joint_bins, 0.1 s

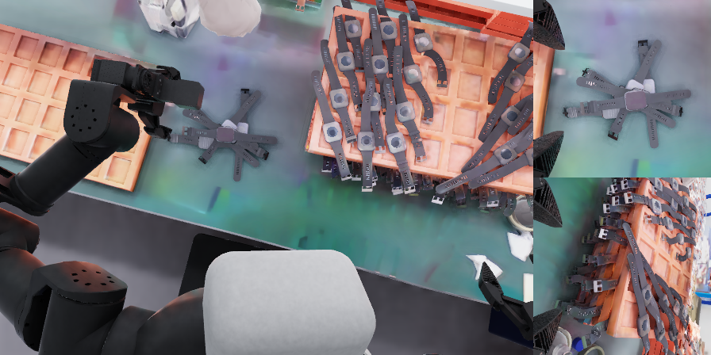R joints 32 -8 -59 -140 -1 43 77, 270 -443 235, 75 31 -59, 38 -92 1, 92. L joints -18 56 -22 -120 -30 41 -90, 423 305 175, 14 -16 -98, -99 -5 -13, 92. Camera 156 24 1122, 17 4 -98, 24 -97 0

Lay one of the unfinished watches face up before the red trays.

128 128 128 128 128 128 128 255 116 123 118 139 129 116 122 255
